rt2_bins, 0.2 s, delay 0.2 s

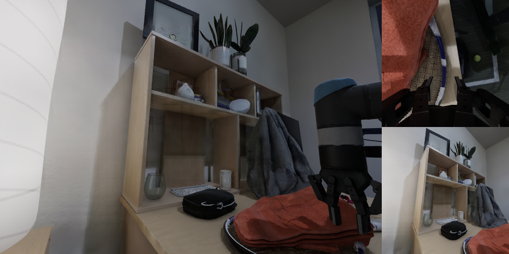R 522 20 105, -1 -1 -100, -88 48 0, 32. Camera 581 506 239, 60 -79 15, -80 -60 3

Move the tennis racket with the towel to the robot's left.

0 131 130 138 121 127 121 97
